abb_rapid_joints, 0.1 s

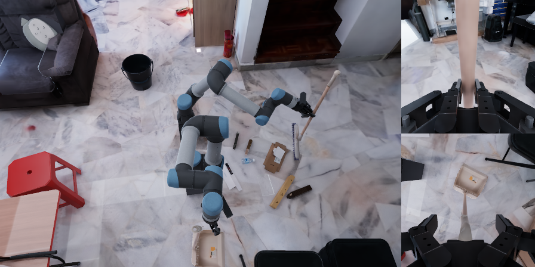R joints -283 -91 69 -68 -90 -120, 30 -725 802, 0 0 -100, 29 -96 0, 85. L joints -219 -58 72 -168 -74 -5, 799 -139 722, 84 -33 -43, -39 -92 -4, 18. Camera -50 -978 1971, 8 53 -84, 99 -14 0
T_ROB_R: MoveAbsJ [-282.8,-91.1,69.3,-68.5,-90.1,-119.6], vmax, fine, tool0;
T_ROB_R: g_MoveTo 84.8;
T_ROB_L: MoveAbsJ [-219.1,-57.8,72.1,-168.1,-74.4,-5.0], vmax, fine, tool0;
T_ROB_L: g_MoveTo 17.5;

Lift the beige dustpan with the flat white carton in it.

T_ROB_R: MoveAbsJ [-284.8,-90.3,67.8,-67.7,-90.1,-116.6], vmax, fine, tool0;
T_ROB_R: g_MoveTo 85.0;
T_ROB_L: g_MoveTo 0.0;
